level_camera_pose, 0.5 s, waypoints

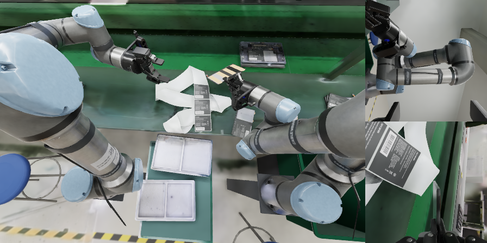R 183 607 426, -51 43 75, -20 -90 39, 5. L -71 430 336, 90 -11 -43, -10 -99 5, 87. Camera 753, -3 94 34, 100 4 0
R546652356449543575480410539005 L482608334590489457490401505087

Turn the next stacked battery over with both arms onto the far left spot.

R572671367478558579484418555000 L482608334589489457490401505088
